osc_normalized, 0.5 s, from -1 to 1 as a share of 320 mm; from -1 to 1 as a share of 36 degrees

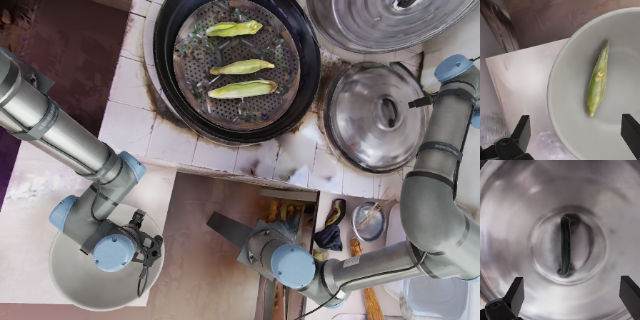R 709 -600 226, 0 -1 -100, 78 -63 1, 88. L -170 -49 24, 5 -11 -99, -99 -16 -3, 84. Camera -23 27 1030, 22 -23 -95, 52 -79 31

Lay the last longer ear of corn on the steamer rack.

[0.000, 0.000, 0.000, 0.000, 0.000, 0.000, -1.00, -0.222, 0.004, -0.339, -0.018, -0.043, -0.192, -0.91]
